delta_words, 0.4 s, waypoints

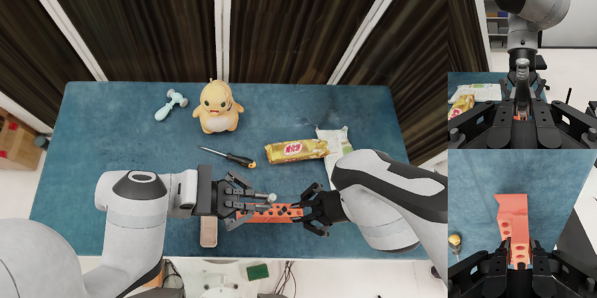R 196 731 126, -57 82 1, -1 0 -100, 22. L 84 600 128, 96 26 -1, -1 0 -100, 15. Camera 831, 0 92 39, 100 0 0

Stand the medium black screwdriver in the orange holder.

R right 1 down 1 near 2 tipaway 0 close 21 L left 1 down 7 near 2 close 15
